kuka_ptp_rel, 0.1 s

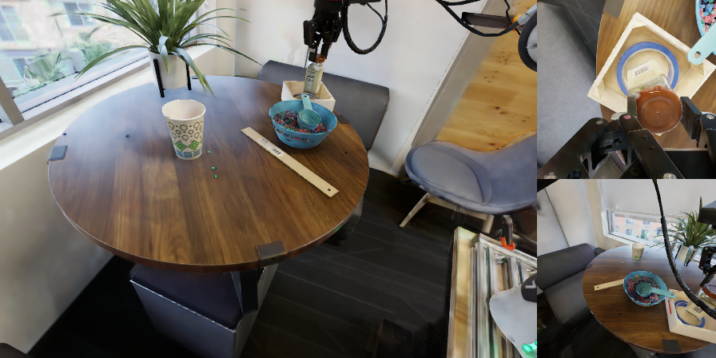R joints -9 37 -17 -56 9 92 -6, 684 -245 162, -1 -1 -100, 32 95 -1, 43. Camera 414 514 400, 33 -67 -67, -85 -52 10

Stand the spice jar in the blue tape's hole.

PTP_REL {A1 0.02, A2 0.03, A3 0.05, A4 -0.37, A5 -0.02, A6 0.36, A7 -0.23}
GRIP(3.6)
